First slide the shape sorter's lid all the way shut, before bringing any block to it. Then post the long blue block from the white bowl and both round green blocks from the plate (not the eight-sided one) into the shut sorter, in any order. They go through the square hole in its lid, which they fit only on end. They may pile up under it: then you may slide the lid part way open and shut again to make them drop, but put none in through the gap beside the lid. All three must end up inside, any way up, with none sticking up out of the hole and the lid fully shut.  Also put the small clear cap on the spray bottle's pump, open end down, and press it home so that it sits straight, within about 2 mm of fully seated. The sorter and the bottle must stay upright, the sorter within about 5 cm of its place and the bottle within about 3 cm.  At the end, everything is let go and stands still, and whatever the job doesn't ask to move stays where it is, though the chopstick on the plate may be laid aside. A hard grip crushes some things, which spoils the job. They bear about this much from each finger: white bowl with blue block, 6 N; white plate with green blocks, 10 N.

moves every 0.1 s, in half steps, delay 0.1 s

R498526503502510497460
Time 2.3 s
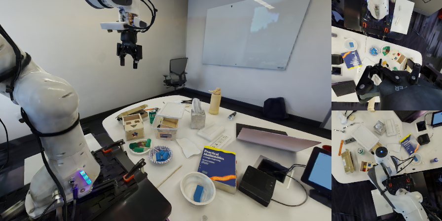C526 R454526420485599494419492558088e401449321

R494552506503520490460
R491590509503542486460
R487618507504560484468
R486632504504574484478
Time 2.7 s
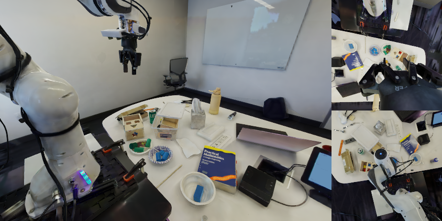C526 R454535422489599496426494567059e401449322

R487638499503584486488
R490636497502590488500
R492634498501594489500
R495634502499598493500
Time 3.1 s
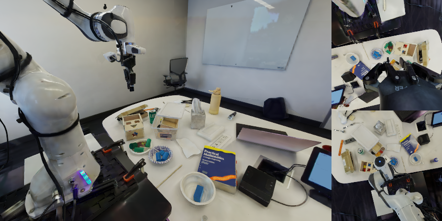C526 R452556422496600500458499591042e398449325

R495636504500598496500
R496636507499600497500
R495636509500600500500
R494636510501602503500
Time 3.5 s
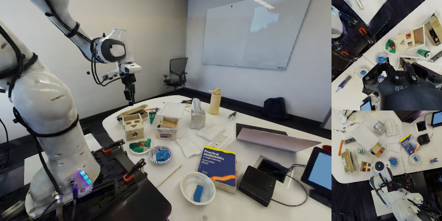C526 R451576422501600500506500600042e401448335

R494636510501602503500
R494638510500602504500
R494640510500602504500
R492640514502602505500
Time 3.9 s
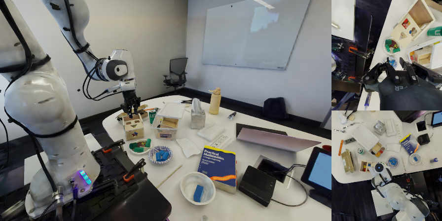C526 R451595422503600500554499584042e413447350

R489644517503604506500e693560614
R487646523503598506500e664576628
R488652525503592506500e621588649
R485644535502570505500e578592656
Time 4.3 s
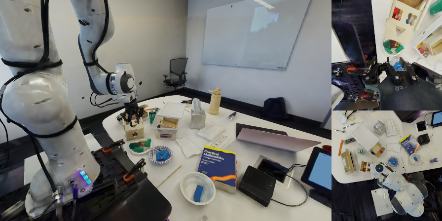C526 R451610423502600501583498556042e432452362

R484632541498548503500e541590653
R483594555496526503500
R485554567498512499500
R490522575499508497500e480528553
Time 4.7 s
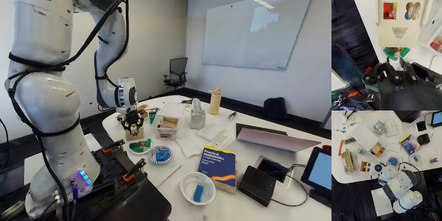C526 R447627428499600500593501536042e440462380

R493506574499506497500e470516538
R489500569
R484500566
R485502565
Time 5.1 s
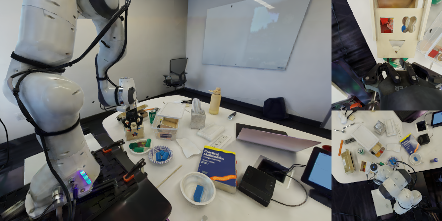C526 R444628438499600501594500533042e437465386

R485502567e466516532
R484504566e461516533
R482504565
R487502548
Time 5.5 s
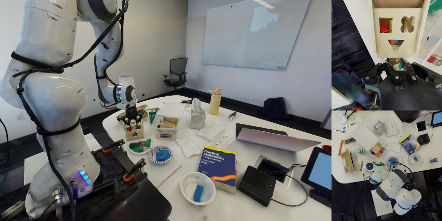C526 R441628447500600501595500532042e434467389

R496502528
R506502515
R510502508
R508500507
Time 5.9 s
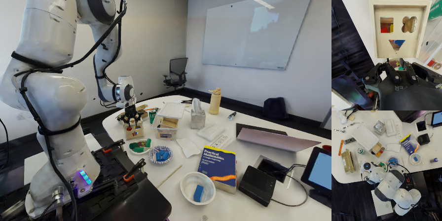C526 R439628451500600500594500533042e432468391

R506500506
R504500505
hold
hold
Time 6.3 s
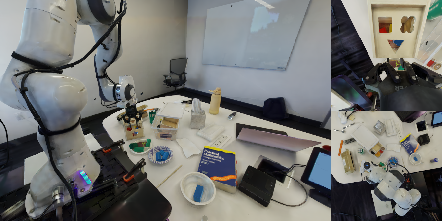C526 R440629451500600500594500533042e432468392

hold
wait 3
R509480480
R519458462500502500500
R553456424498512499500
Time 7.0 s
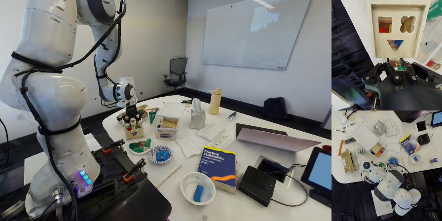C526 R440629452500600499594500533042e431468392

R583458388497520498500e500448434
R610472360494526499500e509454439
R616484349492530498500
R612494352494530499500
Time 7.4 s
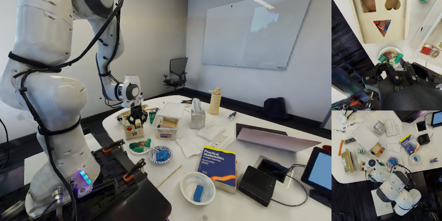C526 R454626439500600496597500523042e433464387

R609500357495532497500
R612502361497532498500
R611504363496532500500
R612506365496532500500
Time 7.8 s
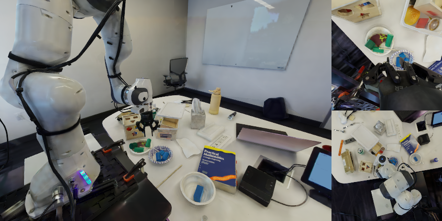C526 R473627418501600491600500507042e439463382

R611508367496532500500
R611512367496532500500
R611518367495532502500
R611520370494532503500e564524480
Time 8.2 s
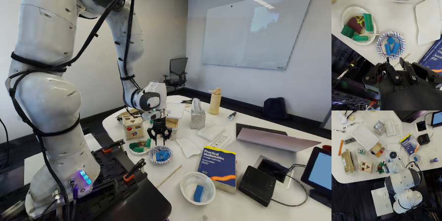C526 R489628401499599488600500492042e447464378

R615522372492532502500e566532484
R616524374491532504500
R615526376491532504500
R616528374492532507500
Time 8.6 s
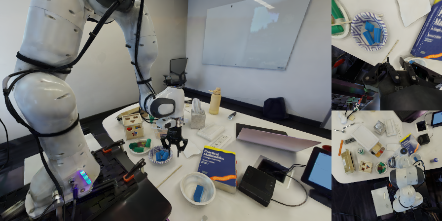C526 R510630379497599484596499473042e458468374

R618528374492532507500
R612532377492532507500
R605536385493530505500
R573548415494522506500
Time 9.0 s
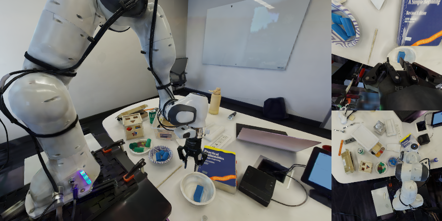C526 R528633360492598481590499457042e468474370

R542558441495514504500e555564501
R515550469497508505500e536548506
R500536488
R496520495
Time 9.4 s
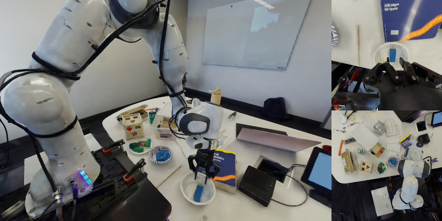C526 R536639350489597480587499451042e475481369

R495508497
R493502496
R493500496
R494500494
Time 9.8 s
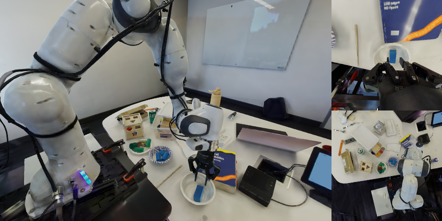C526 R536640350489597479587500450042e476483370

R496500495
R497500496
hold
hold
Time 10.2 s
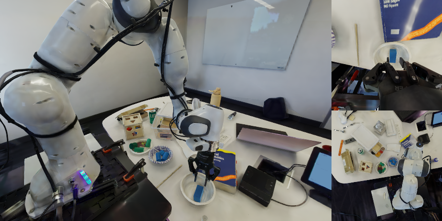C526 R536641350488597479587500450042e476483370

hold
hold
hold
hold
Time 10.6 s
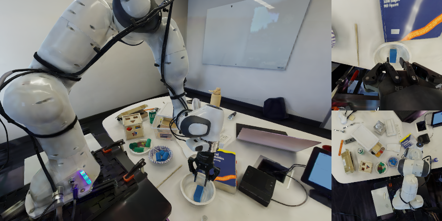C526 R535641350488597479586500450042e477483369

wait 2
R501518494499500497500
R502540488497500496500
R503558483
R502572480
R504574481
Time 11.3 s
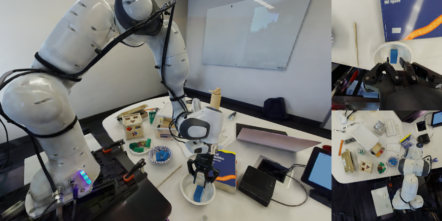C526 R535643349487597480586501450042e478484369

R504570484
R508550490
R512532495
R514518499
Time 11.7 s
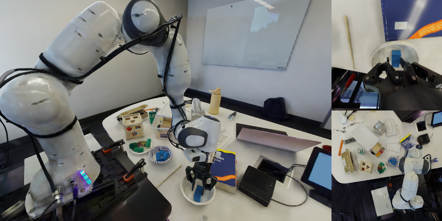C526 R533651347487597479586500449042e482490369

R515512502
R513510501
R509510500
R507510499
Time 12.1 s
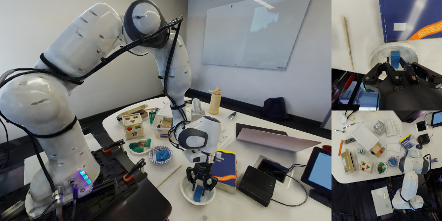C526 R534652347488597479586500450042e482492369

R505510498
R503506499
hold
hold
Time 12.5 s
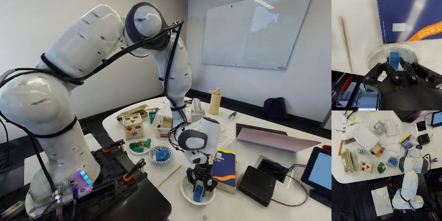C526 R535654346489597479586499450042e483493370

hold
hold
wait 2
R497498501499500502460
R497498501499500502460
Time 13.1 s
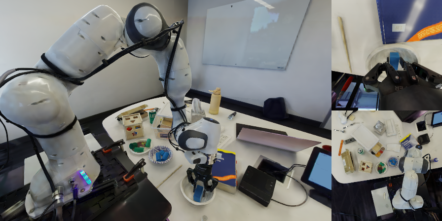C526 R535654346489597479586498450040e483493370

R498498499499500502461
R498498499499500502470
R498498499499500502470
R498498499499500502470
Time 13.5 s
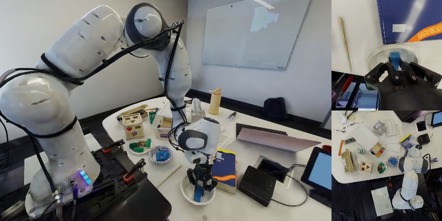C526 R535654347489597479587498450030e483493370

hold
hold
hold
hold
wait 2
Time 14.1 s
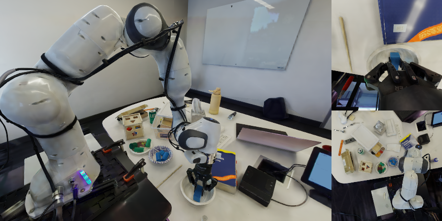C526 R534654347489597478587499450030e482493370

R499470502501498498490
R494440506501494498490
R474414531504474497490
R448394553505456498490
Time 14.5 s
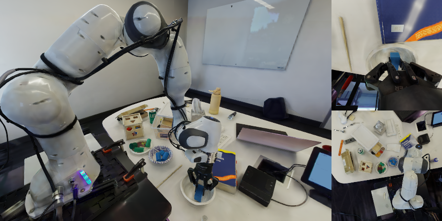C526 R536651347490597478588498452030e481491371

R420392577510436499490
R405398589512424495490
R396406593514416496490
R391412593515412497490
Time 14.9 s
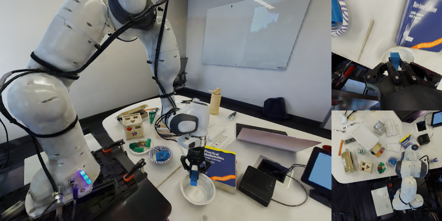C526 R528639358496598479598499480030e471478372

R394412592516412500490
R397412594518412501490
R397414598520414502490
R398416601521414503490
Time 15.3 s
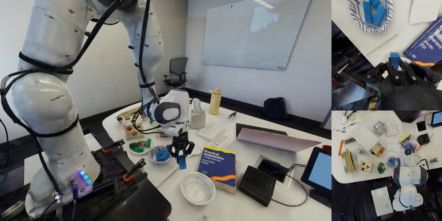C526 R516630370502599483598501519030e461468371

R396418605524416506490
R398422606525418509490
R400424602524420511490
R404428595522424514490
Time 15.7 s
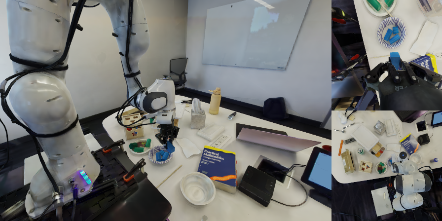C526 R499620390501600496578501562030e450458363

R402434594522428519490
R403438597521430521490
R403446597519434524490
R406452599517436528490
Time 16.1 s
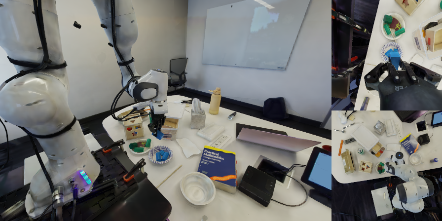C526 R483612406489599506550501587030e444453357

R409458605515440531490
R414464610513444535490
R413472614511450538490
R413480619511454543490e550534551
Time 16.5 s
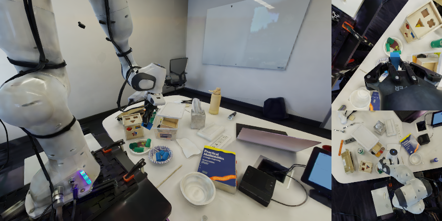C526 R467605421470595505520501598030e441453359

R411492622508458548490e571550565
R409500626504460550490
R411510627500464553490
R414516626498468554490
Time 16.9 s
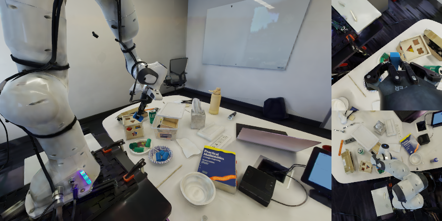C526 R453601435451587499499501600030e445456365

R416522627495472554490
R417526628492474555490
R419528629489474556490
R422530628486474554490
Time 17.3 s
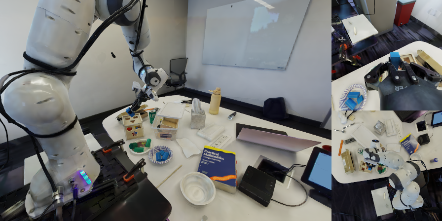C526 R435600453428567486480500598030e458472379

R434554614485478547490
R447576603483482539490
R473590574485490523490
R494594552489496512490
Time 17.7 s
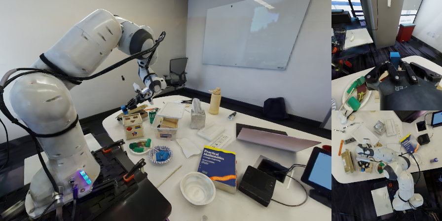C526 R421604468415546473468497595030e465495394

R511570529491500504490
R522540519492502498490
R525518512494500494490
R523508508493500492490
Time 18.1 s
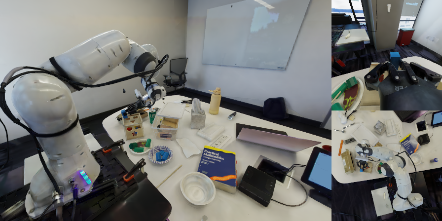C526 R419613472413539471467497594030e466510400

R519508506494500490490
R516510504494500490490
R510510503495500493490
R503508502
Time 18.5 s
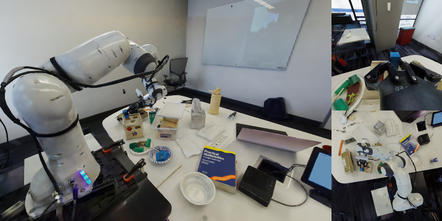C526 R421614473414541470467499594030e466511400

R499506502
R497504501
hold
hold
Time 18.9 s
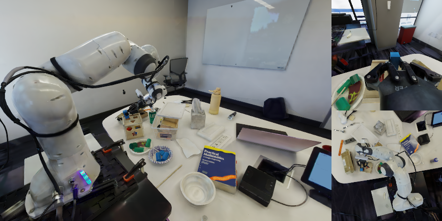C526 R422614473414542469467501594030e466511400

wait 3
R504502497
R506504497
R506508497
R505514498
R504516497
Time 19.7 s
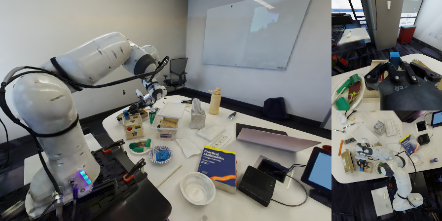C526 R422615473414542469467501594030e466512400

R504516497
R504514497
R504510500
R504506500
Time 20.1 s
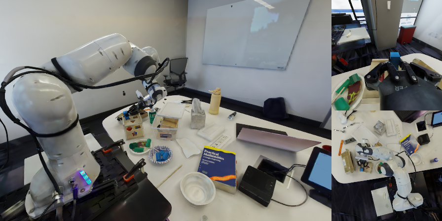C526 R422616473414541469467501594030e466513401

R504504500
R504504500
R503504499
R503504499
R503504499
R503504499
R503504499
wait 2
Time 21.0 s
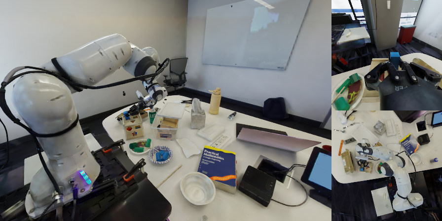C526 R422617473414541470467501594030e466513401

hold
hold
hold
R497504501
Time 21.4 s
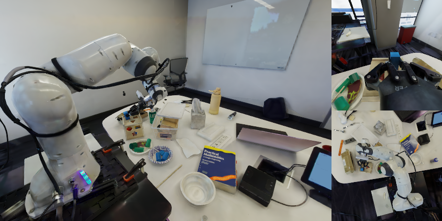C526 R422617473414542470467500594030e466513401

R495508502
R493512501
R493514501
R494512499
R496510500
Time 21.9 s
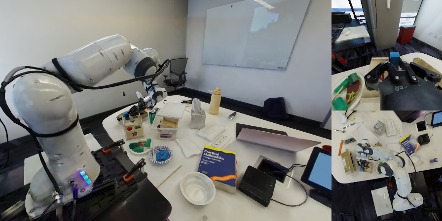C526 R422618473414541470467500594030e466514401

R498508499
R500506500
R498504499500500500514
R497504501500500500512
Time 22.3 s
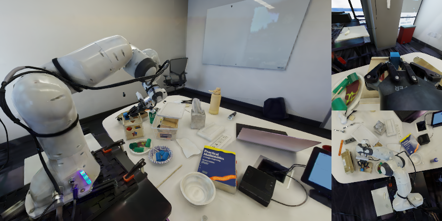C526 R422620472414541470467500595030e466515401

R497502501500500500512
R497502501498500499506
hold
hold
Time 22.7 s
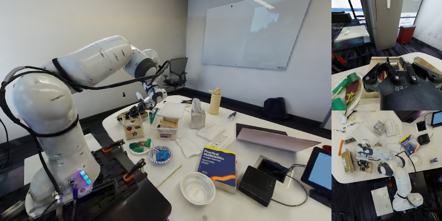C526 R422620472414541470467500594042e466515401

hold
hold
hold
hold
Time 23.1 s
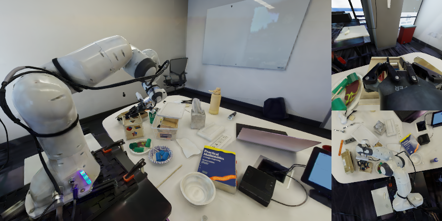C526 R421620472414541470467500594042e466515401

hold
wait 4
R514480499504502493512
R528464499505504487512
R544460483513510464509
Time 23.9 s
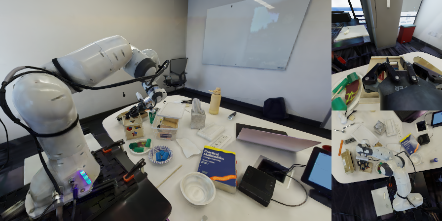C526 R422620473414543471468500595049e466513401

R554458461519516444500
R560460433520524427500
R561460406518530418500
R561464387513540416500
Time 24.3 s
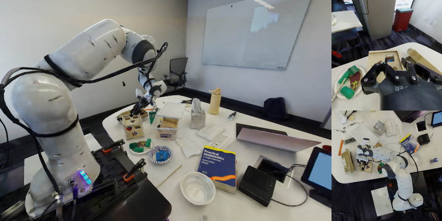C526 R430618477426565486479496598054e464497396

R557470374507548417500
R557478369500562422500
R559484373497570427500
R559488382491582433500
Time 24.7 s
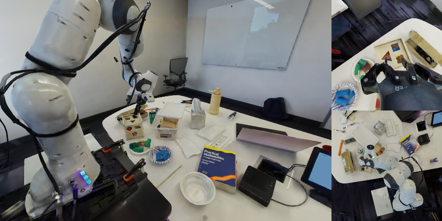C526 R440617468457590506504495600054e452473386

R558490392487588440500
R553492401483596452500
R550496411484602459500
R547502419483608470500
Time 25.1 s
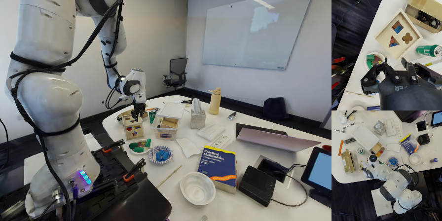C526 R451618455490599511548495587054e435463384

R546508422483612477500
R545516427484616484500
R545524427484618491500
R544542429486616497500
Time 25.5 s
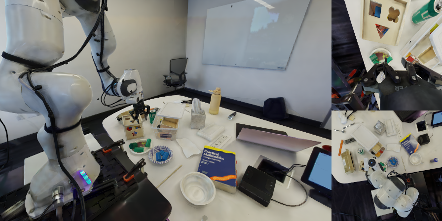C526 R458618447508600504588491546054e422462387

R541556434488614500500
R532582447490588501500
R522606460492564502500e504576580
R509608471492538502500e509578578
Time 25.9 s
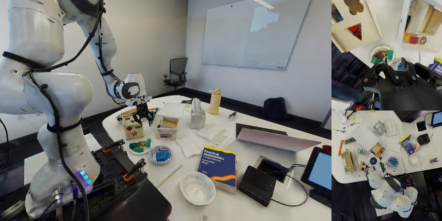C526 R465624440509600497599491494054e418467392

R504604480495520502500
R501574487497508501500
R500546488
R499524490
